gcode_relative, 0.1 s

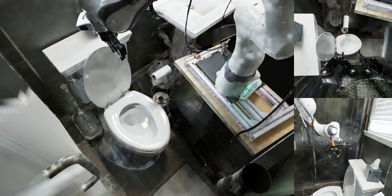R 425 -295 581, -20 -2 -98, -20 98 2, 58. Camera 601 274 1161, -26 -46 -85, -87 48 0

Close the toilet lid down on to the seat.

G91 G1 X0.2 Y-0.7 Z0.1 A-0.1 B0.0 C0.0 S58.0
